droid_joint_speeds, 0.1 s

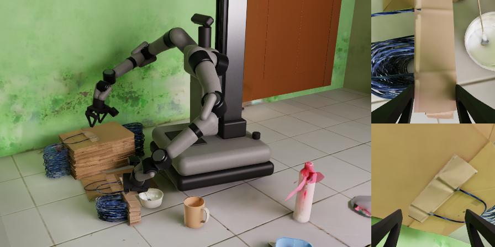R joints -45 57 -54 -102 -43 -12 -69, 518 -232 240, 18 -11 -98, 65 76 3, 71. L joints -19 59 -35 -75 1 -25 -55, 461 301 124, 11 -56 -82, -99 2 -15, 47. Torso joints 11. Base. Camera 743 1682 921, -33 -88 -34, -94 35 0

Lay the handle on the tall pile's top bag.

[-0.04, 0.00, -0.06, -0.05, -0.19, -0.10, 0.00, 0.20, -0.05, 0.01, -0.05, -0.07, -0.09, 0.08, 0.00, 0.54, 0.000, 0.000, 0.000, 0.00]
